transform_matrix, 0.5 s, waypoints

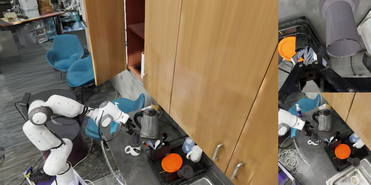R 511 -183 242, 45 -39 -80, 67 74 1, 75. Camera -252 -939 1341, 60 56 -57, 68 -73 0
matrix: -0.592 0.668 0.451 0.511 0.541 0.744 -0.391 -0.183 -0.597 0.013 -0.802 0.242; gripper: 0.075

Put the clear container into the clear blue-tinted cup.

matrix: -0.534 0.728 0.430 0.495 0.679 0.672 -0.295 -0.302 -0.504 0.135 -0.853 0.280; gripper: 0.080
